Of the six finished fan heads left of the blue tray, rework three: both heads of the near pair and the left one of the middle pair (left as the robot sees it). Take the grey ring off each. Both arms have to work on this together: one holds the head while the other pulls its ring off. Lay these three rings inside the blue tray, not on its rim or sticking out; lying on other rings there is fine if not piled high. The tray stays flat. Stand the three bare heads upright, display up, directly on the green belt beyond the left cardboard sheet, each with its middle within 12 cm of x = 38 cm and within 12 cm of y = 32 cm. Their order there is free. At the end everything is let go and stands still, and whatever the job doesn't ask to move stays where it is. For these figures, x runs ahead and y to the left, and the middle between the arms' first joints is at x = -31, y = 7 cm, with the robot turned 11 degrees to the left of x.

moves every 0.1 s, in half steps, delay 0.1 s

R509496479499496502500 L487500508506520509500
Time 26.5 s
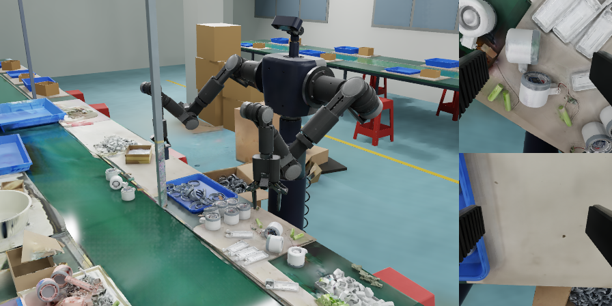C520 R418697759505600498445505583074e449663810 L531681590504600502404503526074e555657632

R521494458498490503500 L474504517512540518500
R535486427494484506500 L472504517514542519500
R545482405493480507500 L472504517514542519500
R557482394492478509500 L472502517514542519500
R566482390490476508500e513492441 L472502517514544519500
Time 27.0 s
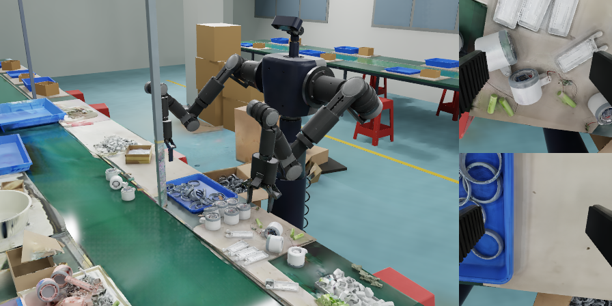C520 R426694741500600493433505574074e451663800 L522681596490598516425482563074e556657630

R577482395489476505500e513492444 L473504515514544519500e514502476
R581486405492476504500 L473504518516542520500e517504471
R585488405492476504500 L477504516512540522500
R591490407491476503500 L476504515509540526500
R596494410491478503500 L474504517507540529500
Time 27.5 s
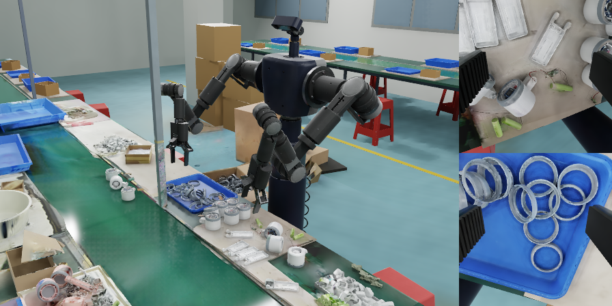C520 R447690715498599484419508558074e457662786 L514681601479592534465461585074e558657625

R597496413491478506500e531498453 L476504518507538529500
R599500417491478506500e528496458 L478504519507538529500
R597502423491478506500 L479504517507538529500e533516476
R600504422491478506500 L478506519507538529500e534516470
R603508422491478506500 L482508517507538529500
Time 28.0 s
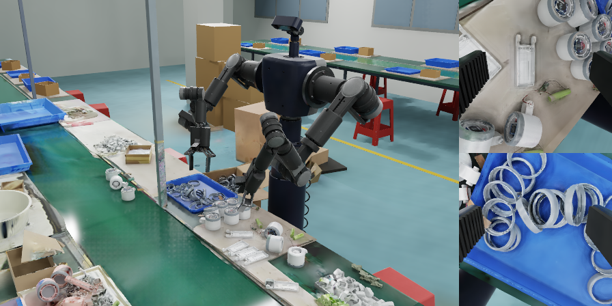C520 R470690693496597475409507541074e466662774 L506681607470582549514453587074e563660622

R606510424493478507500 L482504519506536531500
R605510426494480506500e528484458 L481504518504534534500
R605512426493480507500e522480460 L479506520502530537500
R601514428493478510500 L481506518502528540500
R598512433493480507500 L482506519502528540500
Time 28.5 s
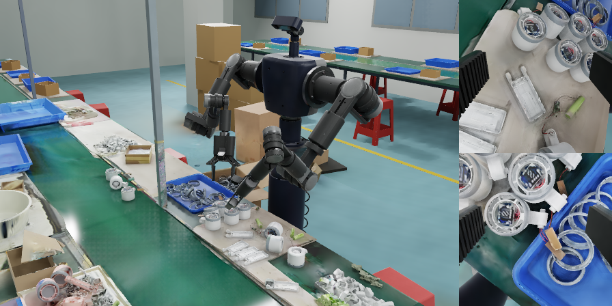C520 R496695673496594467403504524074e475660764 L499681613462568563558465574074e569663619

R592510439493482507500 L482506519502526537500
R568508456494486506500e516478470 L481504521502526540500
R551504471498492503500e500476478 L481504521502528540500e525510488
R521502487 L484506520502528537500e520506484
R509496494 L486508517502526537500
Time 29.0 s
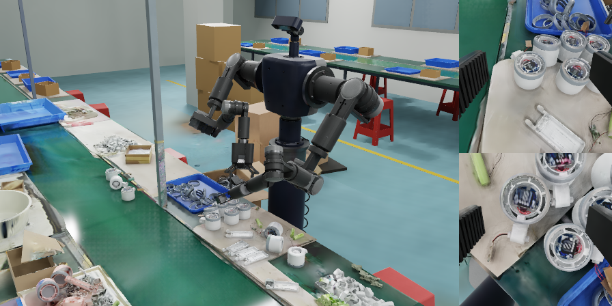C520 R512697663496593463401501514074e480656757 L494681620458552574585494553074e573666618

R503498499 L492504509502514518500
Re491494499
Re491494499
hold
hold
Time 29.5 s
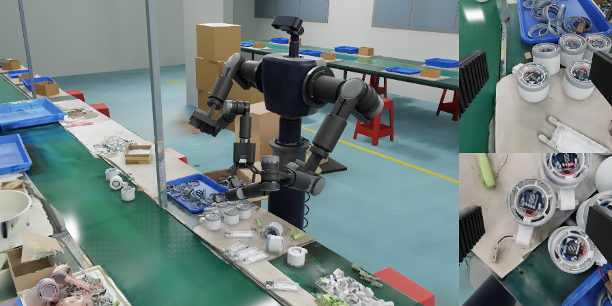C520 R512697663495593463401501514074e480655756 L492682621459548578588501547074e574666616

hold
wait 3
R502518489
R502536479
R502544479
R503546481
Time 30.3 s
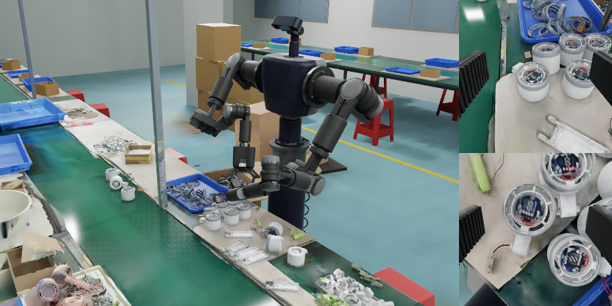C520 R511702659495593463401500514074e480656756 L493682621459548578588501547074e574666616

R503542488e492500504
R502536494e487498506
R497530498
R497530498
R500518500
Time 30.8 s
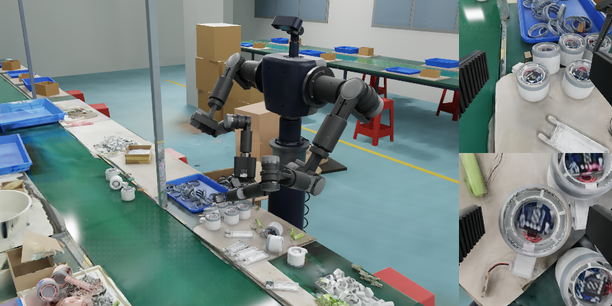C520 R512711656495593462401500514074e481656757 L493682621459548578588501547074e574666616

R501506503
hold
hold
R500500500500500500460
R500500500500500500460
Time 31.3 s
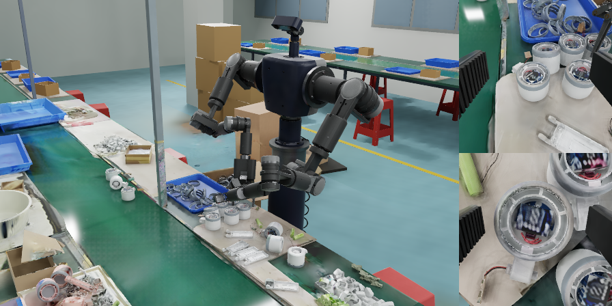C520 R512712656495593463401500514063e481657757 L493682621459548578588501547074e574666616

R500500500500500500460
R500500500500500500460
R500500500500500500460
R500500500500500500460
hold
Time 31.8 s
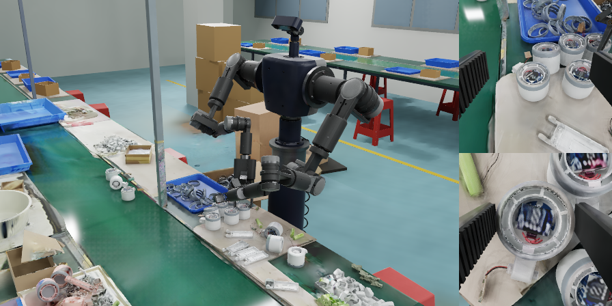C520 R512712656495593463401500514058e481656757 L493682621459548578588501547074e574666616

hold
R503486502
R505472503
R502454501
R501438498
R493426496498498499490 L503504524500504500500
R487420494e470454477 L505508547500508500500
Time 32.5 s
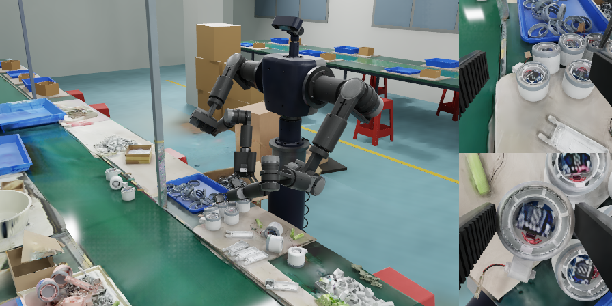C520 R512701658496593464401501513058e477652755 L493682622459548578589501546074e574666618

R462440492497478501490e443454495 L505512561500512500500
R437462489498458503490 L506514567502514501500
R418480496499458502490 L507516569502514501500
R416486497500458500490 L508516568500512500500e509518523
R427490497502468501490 L506512559500512500500e512516515
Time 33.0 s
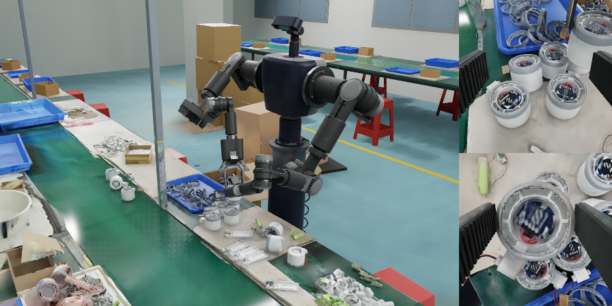C520 R500690656509593463403500477058e465644756 L494685639468547582593501536074e574670624

R443490495500478500490 L507514550500510500500
R471494497500490500490e477480506 L504506527
R488498499e487486501 L502502508
R496500499
hold
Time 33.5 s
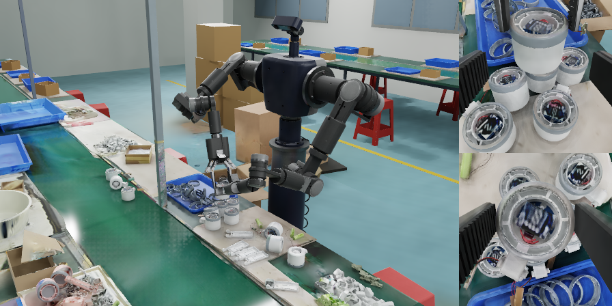C520 R492689656512593464405500468058e459639758 L495687646472547584595501532074e575672628

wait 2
L493508514
L488518528
L488522540
L487524544e516514508
L489522541e522514500
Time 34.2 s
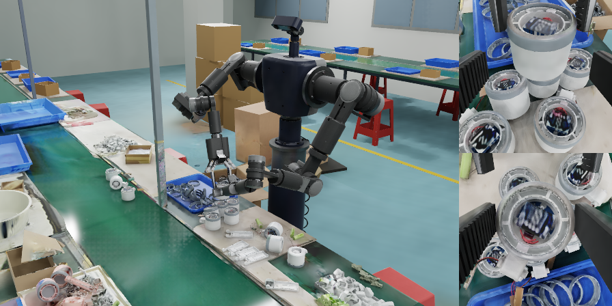C520 R492689656512593464405500468058e459639758 L492691653471547584595501532074e576674631

Re489490502 L496524531
Re489488502 L494518527
L494514527
L496508517500502500460e510504492
L498502506500502500460e510500485
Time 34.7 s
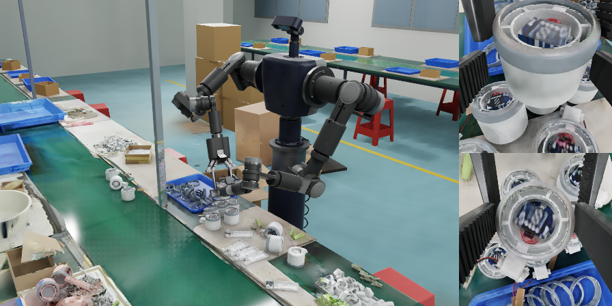C520 R493688655512593464405500468058e458638758 L490695660472547584595501531063e578676633

L504504498498500499460
L501502498500500500460
L500502500500500500460
L500500500500500500460
hold
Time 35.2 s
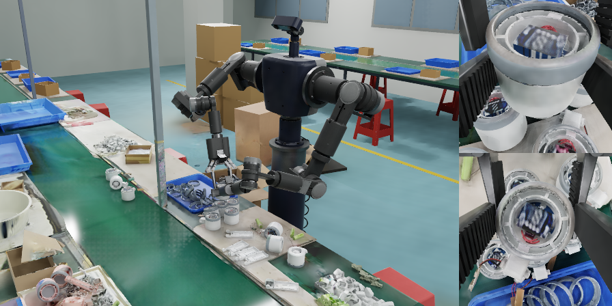C520 R493688655512592464405500468058e458638758 L490695660472547584595501531058e579676631

hold
R500492500
R500486500
R498480499
R500478500 Le514500478
R500472500 Le518500473
R501464498e487472494 L504504498
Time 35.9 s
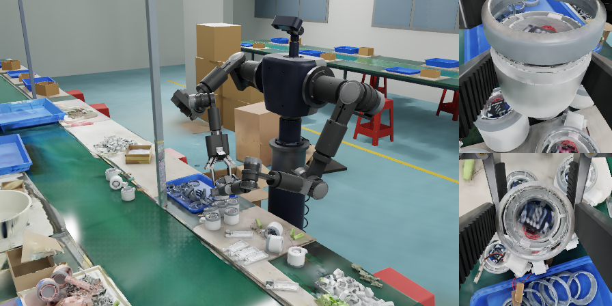C520 R492684656512593465405500468058e457635757 L490696659472547583595501531058e580676630

R499476497e491478496
R496494499
hold
hold
hold
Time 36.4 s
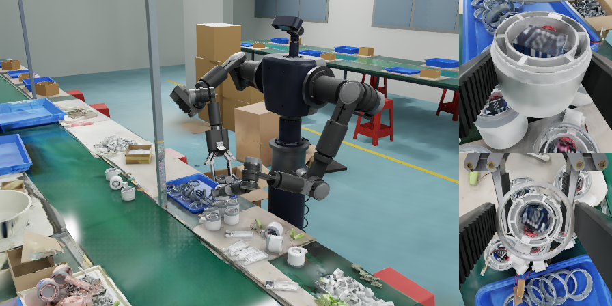C520 R492680656512593464405500468058e455632757 L490695660472547584595501531058e581676629

hold
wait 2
R496504521500490500490 L478500490500492500490
R489510541500482500490 L456500480500484500490
R476522568500474500490 L430500468500474500490
R472528589500466500490 L406498457500466500490
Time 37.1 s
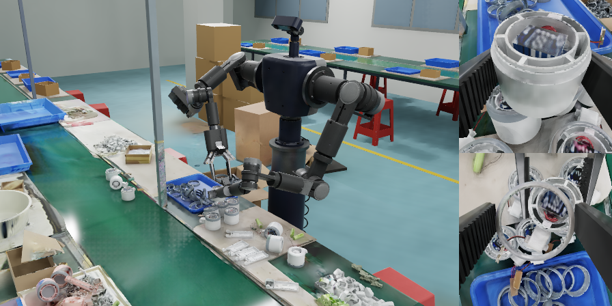C520 R491682663517592466411500455058e451635764 L481696655462548579591501542058e580676629

R467538603502462501490 L395500452500462500490e487494501
R464542608502460501490 L391500451500460500490e487494501
R464546608501462498490 L396508450500462500490
R465550606501462498490 L395512452500462500490
R465554606502462501490 L392516452500460500490
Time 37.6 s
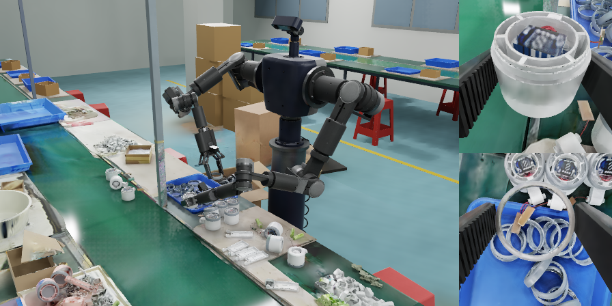C520 R484692691529592475436499423058e440641785 L452698640435548559568501573058e575674631

R465554606502462501490e484524585 L392518452502460501490e479492510
R472558589503464499490e492524569 L395520456502462501490e479488503
R478560572503470499490 L399528454498464499490
R486560550503486499490 L407528459500464500490
R491560532 L414530467500466500490e469482513
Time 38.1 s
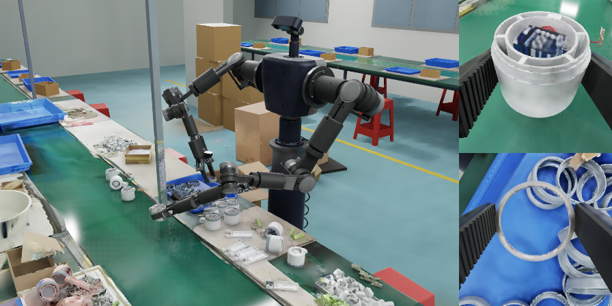C520 R478707712535593485461499408058e438646801 L424704626417547531535501594058e568671635

R495554518 L447544486500484500490e486486481
R497546512 L478560500
R500524507 L491556496
R502506504 L496546499
L498534499e507494468
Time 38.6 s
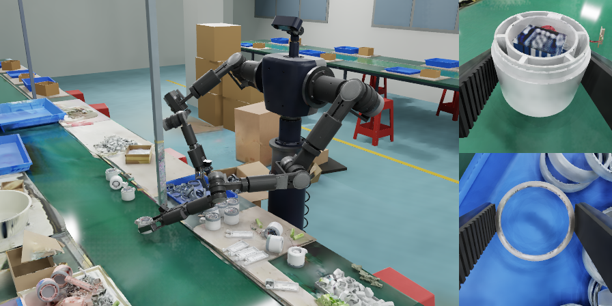C520 R477716714535593486461500408058e439649806 L415716624415547525529501596058e564667634

L500530500e509496465
L505522496
L504506498
hold
hold
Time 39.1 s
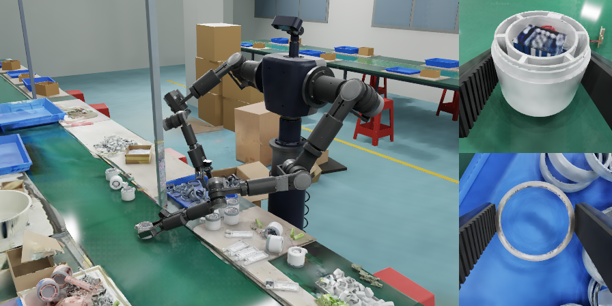C520 R477716714535593486461500408058e439649806 L415720624415547525528501596058e564666630

hold
hold
R503512502 L498500499500500500519
R506522506 L498500499500500500519
R509524508 L500500500500500500517
R507524507 L500500500500500500507e508500481
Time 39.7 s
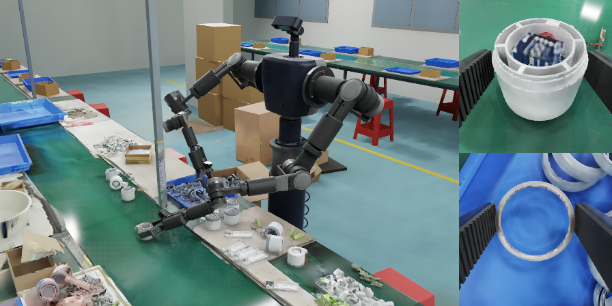C520 R478719715535593485461500408058e440650807 L415720624415547525528501596073e566667629

R505514503500500500514 L517486497e528512476
R503504502500500500508 L537478488
R500500500500500500507 L547464483
L558458486
R500476500 L567458490502508501500
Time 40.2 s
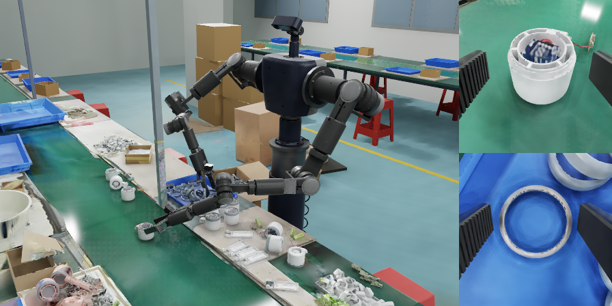C520 R479721715535593485461500408064e440651808 L424712621415547525528501596074e575671624

R500452500 L577460496502516501500e566508441
R498422496497498501510 L591458493500526500500e568494420
R499400494497500501510 L603460497498534499500
R508420455499518502508 L605456491500534500500
R518448418499532502500 L607456492500534500500
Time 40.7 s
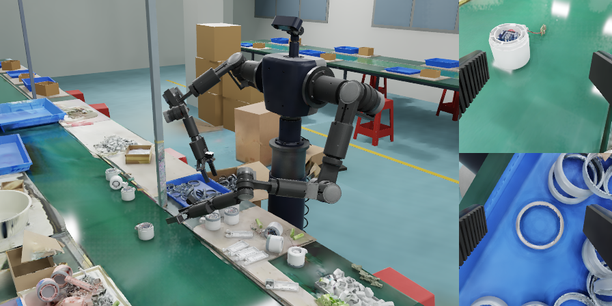C520 R479703713534593484455501411072e438646802 L450701622425547547553500585074e590671610

R537468395497538501500 L605456491498534499500
R543484382498546499500 L604456492498534499500
R548488378498546499500 L604454492501534498500e524472456
R550488379498544499500 L604456492501534498500e519472465
R552488379498544499500 L592456496501530498500
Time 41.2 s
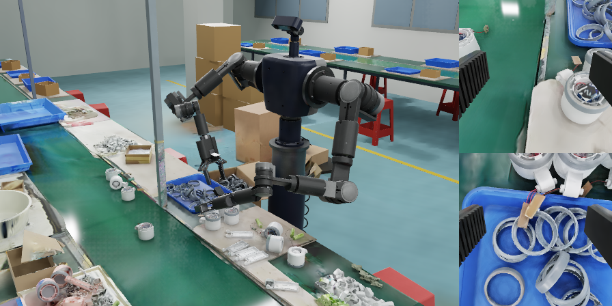C520 R488699683523593471421501439073e447646781 L479689622445547569579501561074e598664596

R551488380500546500500e576504397 L584460496501526498500
R551486385500542500500e580498402 L563472496500520500500
R553484389498540499500 L543482497500514500500
R540490419498528499500 L521490502501506498500
R529492445498518499500
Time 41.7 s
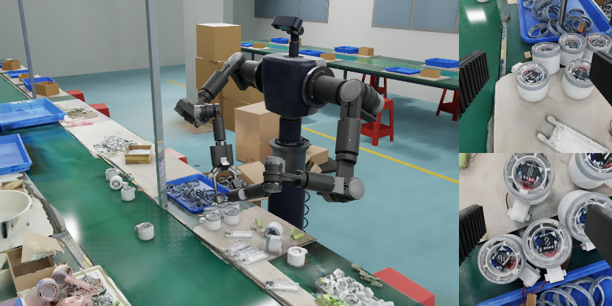C520 R498697655510593464403501474073e462646760 L494682621458547577588502547074e601659590

R515496474500510500500
R507498493
hold
hold
hold
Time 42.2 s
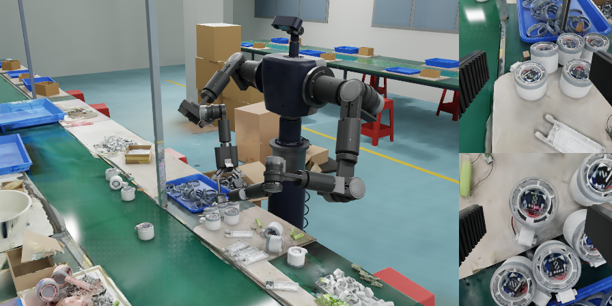C520 R499697652508593464402501479073e467644755 L494682621458547578588501547074e601658590

hold
R502518489
R505534482
R508542481
R508546481
R508542488
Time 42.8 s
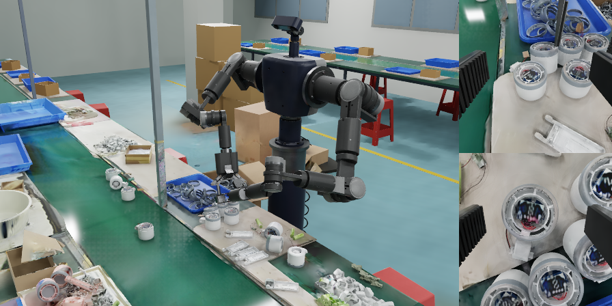C520 R499704647508593463402500479073e469645754 L494682621458547578588501547074e602658589

R506534494
R503530495e496500502
R502530497e495498504
R499520502
R499506502
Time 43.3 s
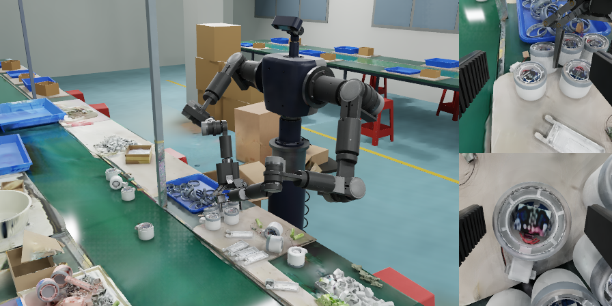C520 R500712646508593463402500479073e471647754 L494682621458547578588501547074e602658589

hold
hold
R500500500500500500460
R500500500500500500460
R500500500500500500460
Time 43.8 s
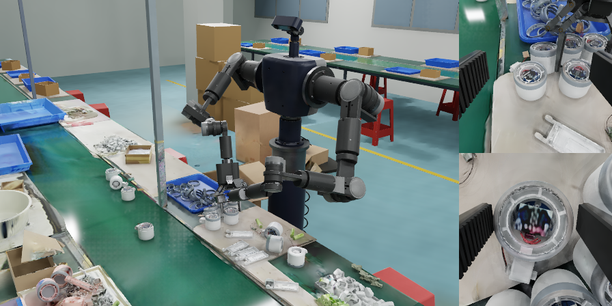C520 R500712646508593463402500479058e471647754 L494682621458547578588501547074e602658589

R500500500500500500460
R500500500500500500460
R500500500500500500460
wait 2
R500476500 L502506523500506500500
R500452500 L502510544500510500500
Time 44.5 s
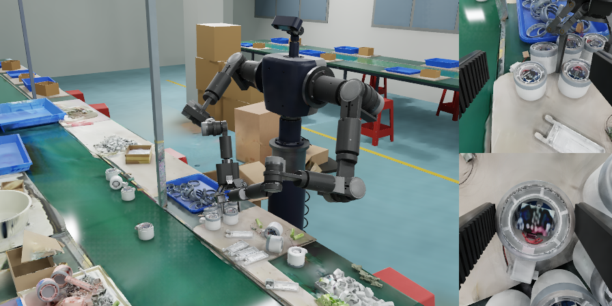C520 R500711647508593464402500479058e470645753 L494683622459547578589500546074e601659590

R498426499 L502512559500512500500
R496406499 L504514565500512500500
R475418519497492501490 L505514568500514500500
R455436542497482501490 L504514570500514500500
R451464544499486502490 L502512562500512500500e480522530
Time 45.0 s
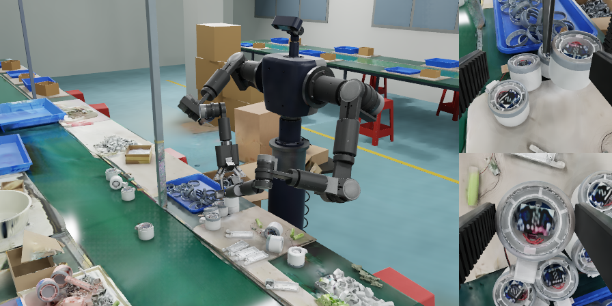C520 R497692651511593464404501472058e465639753 L495686639468548582593501536074e598662594

R457482536500492500490 L503510553500510500500e480520530
R478492519e472488517 L501504532
R488498504e486488507 L502500508
R494500501
hold
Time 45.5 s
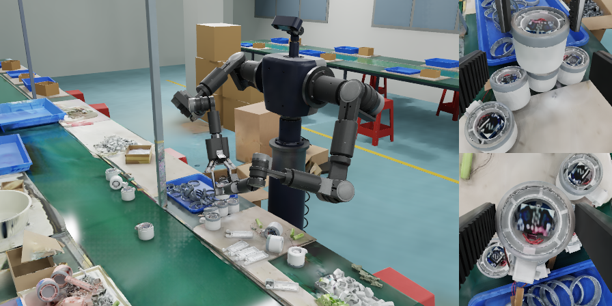C520 R492689656513593465405501468058e457638758 L495687645472548583595501532074e595665598

hold
L494508516
L490518529
L489522541
L487524544
L489520541
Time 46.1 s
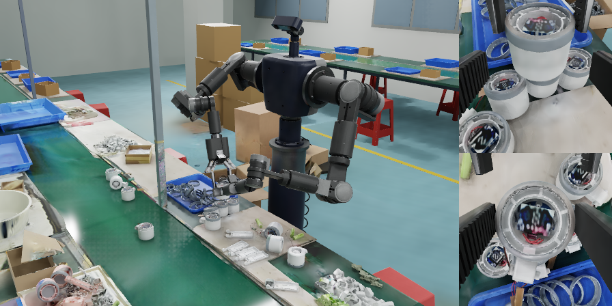C520 R492689656513593465405501468058e457637758 L493692652472548583595501532074e594667601

L491518535
Re490488501 L492516530
Re490486501 L491514528
R494500501 L496508514500500500460
L501502506502500501460e497506512
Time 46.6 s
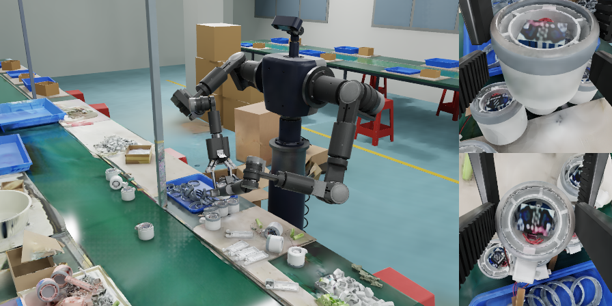C520 R493689656513593464405501468058e456636758 L491695660472548583595501531064e593670605

L500500500500500500460e496504509
L499500502500500500460
L499498502500500500460
L500500500500500500460
hold
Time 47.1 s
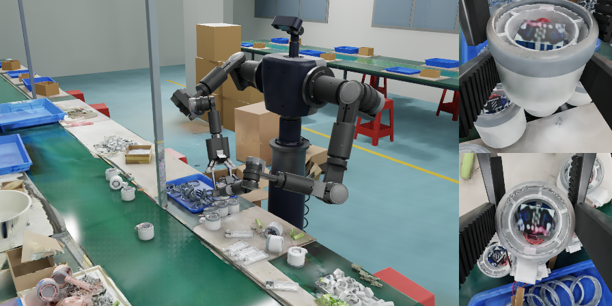C520 R492689656513593465405501468058e456636758 L491696660472548583595501532058e592671607

hold
R501492498
R501486498
R500480500
R500476500
R498470499
R499466497
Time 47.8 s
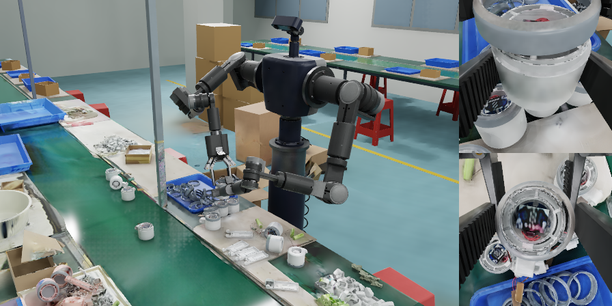C520 R491684656513593465405501468058e455634758 L490695660472548583595501532058e592670607

R501478498
R501492498
R502500501
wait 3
R493504522500492500490 L484498484500494500490
R487508542500486500490 L468500469500486500490
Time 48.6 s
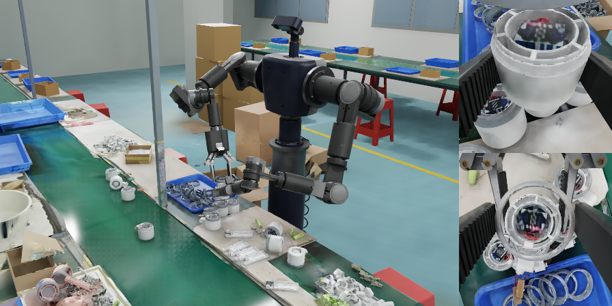C520 R492680657514592464406501465058e453633760 L490696659471548583595501533058e592670607

R472518570500478500490 L445500449500478500490
R464524594500470500490 L429498433500470500490
R455530607502470501490 L420498425500466500490
R454534611502468501490 L418500421500466500490e477500516
R454538611500468500490 L417504418500466500490e471502522
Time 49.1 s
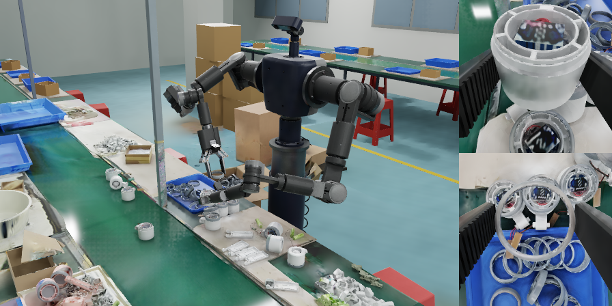C520 R485686681523593470420500440058e442637778 L471697641449549571582501558058e590670607

R454540611502468501490 L414504421502464501490
R455542610502468501490 L415508422502464501490
R458544609500470500490e481522600 L420512422502466501490
R457548611502470501490e488518598 L420516422500466500490
R457548611503468499490 L418520421500466500490
